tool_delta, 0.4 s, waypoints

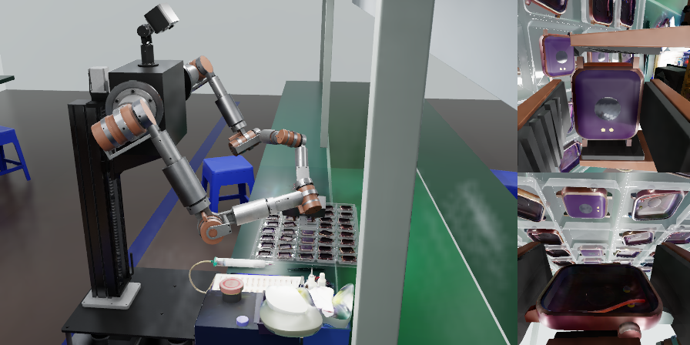R 158 784 1695, 7 71 70, -99 0 10, 55. L 160 771 1706, 1 70 -71, -6 -71 -70, 38. Camera 874, 0 34 94, 100 0 0

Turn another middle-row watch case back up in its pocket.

R501500492500500500506 L500500500500500500487
